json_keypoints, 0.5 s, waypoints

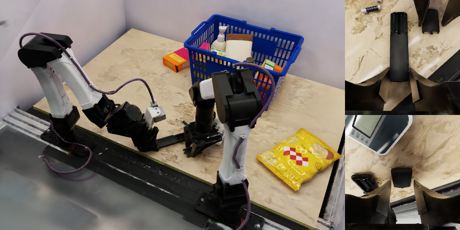R 175 -98 16, -2 -1 -100, -64 -77 1, 48. L 134 28 19, 63 -52 -57, -64 -77 -1, 38. Camera -598 -443 950, 65 35 -68, 48 -88 0
{"right": {"points": [176.7, -97.6, 136.4, 196.9, -71.9, 16.0, 153.0, -124.4, 16.9]}, "left": {"points": [57.6, 90.1, 87.8, 114.9, 5.2, 18.8, 152.1, 49.9, 19.2]}}

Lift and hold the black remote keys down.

{"right": {"points": [176.8, -96.4, 149.0, 197.3, -70.8, 28.4, 152.9, -124.9, 29.7]}, "left": {"points": [57.7, 89.9, 87.9, 127.2, 19.7, 19.0, 140.0, 35.1, 19.2]}}
